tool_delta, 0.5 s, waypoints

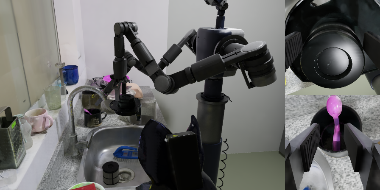R -278 531 1313, -64 77 -2, 11 12 99, 31. L -108 404 1067, 0 100 1, 32 -1 95, 73. Camera 839, 0 34 94, 100 0 0

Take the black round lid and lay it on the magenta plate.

R504497496501503497501 L501497499502500499482
